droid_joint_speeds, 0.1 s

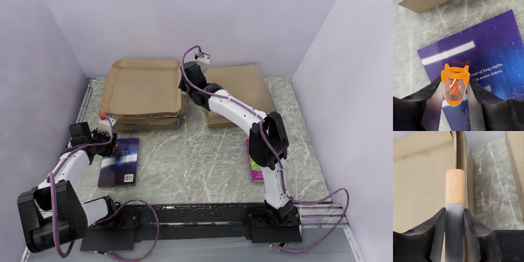R joints 38 122 106 -11 26 37, 514 27 210, 90 15 -41, -2 -93 -38, 22. L joints 17 69 31 -14 20 31, 282 346 63, 66 -17 -73, -34 -94 -9, 28. Camera -122 7 858, 51 -3 -86, -2 -100 2

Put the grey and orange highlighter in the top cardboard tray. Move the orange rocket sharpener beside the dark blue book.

[0.10, 0.18, 0.21, -0.01, 0.01, 0.05, 0.86, 0.20, 0.21, 0.14, 0.08, -0.02, 0.00, 0.86]
